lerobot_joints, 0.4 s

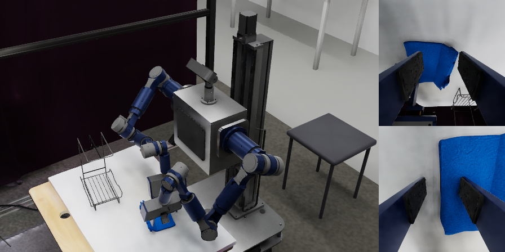R joints -32 114 23 -74 48 102 6, 313 95 35, 3 17 -98, 97 -23 -1, 45. L joints -120 -99 121 -123 -40 135 -150, 405 163 86, -4 -37 -93, 99 -10 0, 46. Torso joints 277. Base. Head 0 48. Camera 983 1292 1402, -45 -69 -56, -84 54 0
{"right_j1.pos": -32.0, "right_j2.pos": 114.5, "right_j3.pos": 23.3, "right_j4.pos": -73.5, "right_j5.pos": 47.7, "right_j6.pos": 102.1, "right_j7.pos": 6.0, "right_grip.pos": 52, "left_j1.pos": -119.5, "left_j2.pos": -99.5, "left_j3.pos": 120.8, "left_j4.pos": -123.4, "left_j5.pos": -40.3, "left_j6.pos": 135.2, "left_j7.pos": -149.5, "left_grip.pos": 53, "t1.pos": 276.9, "forward.pos": 0.0, "left.pos": 0.0, "turn_left.pos": 0.0, "pan.pos": 0.0, "tilt.pos": 47.9}

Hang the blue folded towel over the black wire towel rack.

{"right_j1.pos": -32.7, "right_j2.pos": 114.2, "right_j3.pos": 22.6, "right_j4.pos": -73.3, "right_j5.pos": 47.3, "right_j6.pos": 101.3, "right_j7.pos": 5.9, "right_grip.pos": 53, "left_j1.pos": -119.5, "left_j2.pos": -99.5, "left_j3.pos": 120.8, "left_j4.pos": -123.4, "left_j5.pos": -40.3, "left_j6.pos": 135.2, "left_j7.pos": -149.5, "left_grip.pos": 53, "t1.pos": 276.9, "forward.pos": 0.0, "left.pos": 0.0, "turn_left.pos": 0.0, "pan.pos": 0.0, "tilt.pos": 47.8}
